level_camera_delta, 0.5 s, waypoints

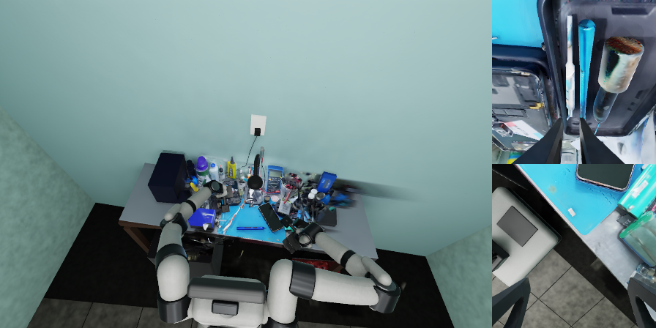R 250 1084 401, -17 97 20, 77 0 64, 84. L -103 1163 693, -7 94 34, -98 -1 -19, 14. Camera 1203, 2 78 63, 100 -3 0

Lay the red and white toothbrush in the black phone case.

R500500500500500500501 L509473487500509499499
